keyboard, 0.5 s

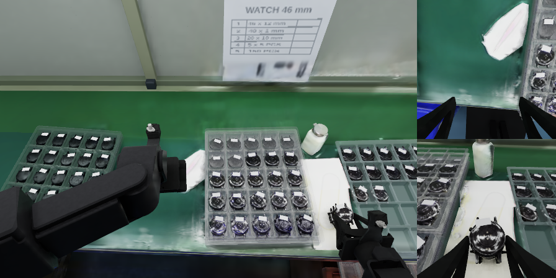R 323 648 181, -4 49 87, 100 -1 5, 45. L -124 547 238, -1 98 21, 100 0 6, 79. Camera 670, -2 84 55, 100 3 0

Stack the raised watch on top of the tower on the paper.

R> a1 f2 x6
